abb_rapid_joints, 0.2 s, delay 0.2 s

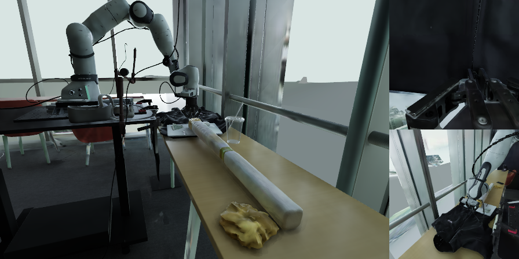R joints 3 54 -5 -107 11 160 79, 590 -32 37, 0 0 -100, 100 1 0, 13. Camera 258 -1316 372, 25 93 -28, 96 -26 0
MoveAbsJ [2.7,54.3,-4.7,-106.8,11.0,160.4,78.7], vmax, fine, tool0;
g_MoveTo 13.3;

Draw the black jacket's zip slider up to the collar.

MoveAbsJ [5.5,54.0,-5.0,-107.3,11.3,160.4,80.7], vmax, fine, tool0;
g_MoveTo 0.0;
